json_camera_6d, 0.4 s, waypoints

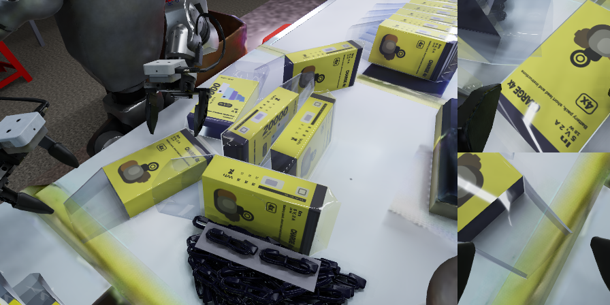R -251 49 473, 68 57 46, -13 71 -69, 81. L -97 -42 558, -9 99 -8, -96 -6 26, 80. Camera 446, -5 -71 -70
{"right": {"position": [-0.251, 0.049, 0.473], "rotation": [0.719, -0.414, -0.559, -0.129, 0.710, -0.692], "gripper": 0.081}, "left": {"position": [-0.097, -0.042, 0.558], "rotation": [-0.253, -0.099, -0.962, -0.964, -0.063, 0.260], "gripper": 0.080}}

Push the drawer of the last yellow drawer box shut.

{"right": {"position": [-0.253, 0.045, 0.469], "rotation": [0.717, -0.416, -0.560, -0.124, 0.714, -0.689], "gripper": 0.082}, "left": {"position": [-0.095, -0.045, 0.560], "rotation": [-0.249, -0.096, -0.964, -0.964, -0.071, 0.256], "gripper": 0.082}}
